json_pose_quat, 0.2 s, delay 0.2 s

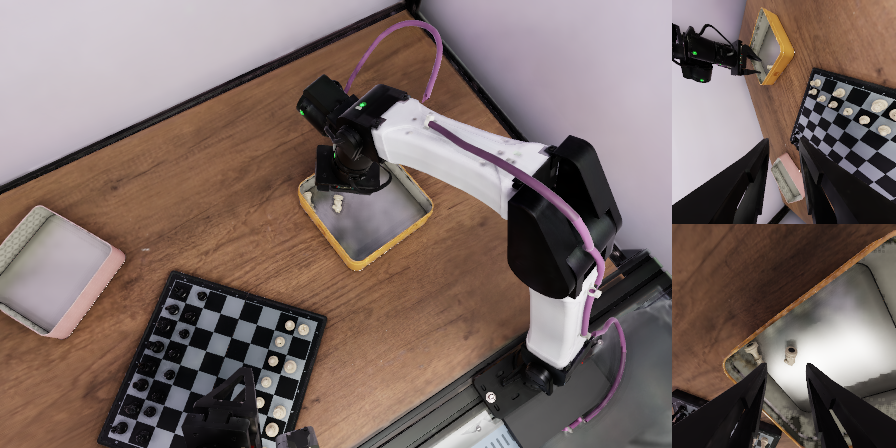R 420 -189 65, 16 8 -98, -52 -84 -15, 39. L 197 79 206, 59 -49 -65, -57 32 -76, 29. Camera 152 -9 750, 29 -19 -94, -52 -86 2
{"right": {"position": [0.420, -0.189, 0.065], "rotation": [0.061, -0.957, 0.275, -0.065], "gripper": 0.039}, "left": {"position": [0.197, 0.079, 0.206], "rotation": [0.156, -0.431, 0.798, -0.391], "gripper": 0.029}}

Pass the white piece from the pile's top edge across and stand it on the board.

{"right": {"position": [0.418, -0.194, 0.061], "rotation": [0.056, -0.954, 0.292, -0.045], "gripper": 0.040}, "left": {"gripper": 0.030}}
